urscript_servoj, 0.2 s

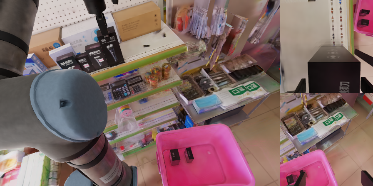R joints -72 -54 -111 -77 81 15, 378 -357 142, 49 -1 -87, 2 -100 2, 88. L joints -68 -101 -62 -107 90 78, 570 385 143, 0 0 -100, -83 -56 -1, 87. Camera 71 3 468, 53 31 -79, 31 -94 -16
servoj([-1.2481, -0.9371, -1.9345, -1.3522, 1.4113, 0.2543]) # right
rq_move(0) # right
servoj([-1.1835, -1.7705, -1.0777, -1.8588, 1.5721, 1.3570]) # left
rq_move(1) # left

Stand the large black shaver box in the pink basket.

rq_move(118) # left
